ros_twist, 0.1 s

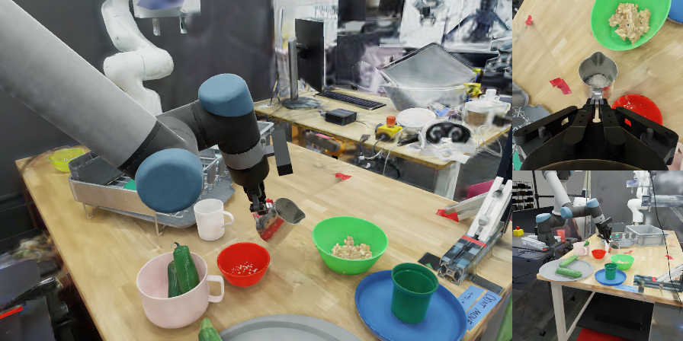R 573 -51 141, 36 19 -92, -54 -76 -36, 5. Camera 180 -547 521, 55 72 -42, 77 -63 -5

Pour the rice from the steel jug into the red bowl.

twist: {linear: {x: -0.067, y: 0.067, z: 0.127}, angular: {x: 0.35, y: 0.65, z: -0.79}}
gripper: {position: 0.000}
